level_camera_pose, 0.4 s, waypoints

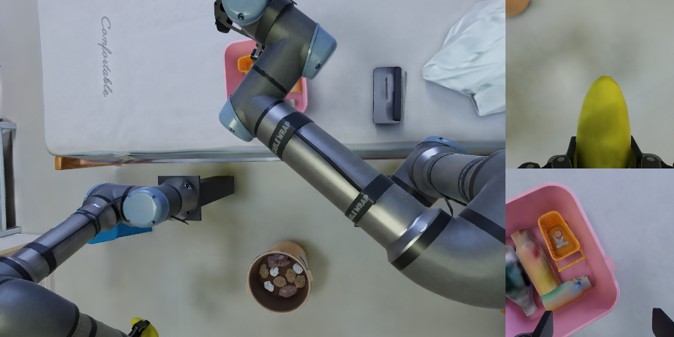R -146 770 285, -5 99 16, 38 -13 92, 88. L -681 1008 -661, 0 100 0, -48 -1 -88, 47. Camera 1535, -25 97 -5, 97 25 0
R463692321495599516538487592088 L330752085500600500452499412047

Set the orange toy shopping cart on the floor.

R437711310500600509502491600088 L330752085500600500452499412006
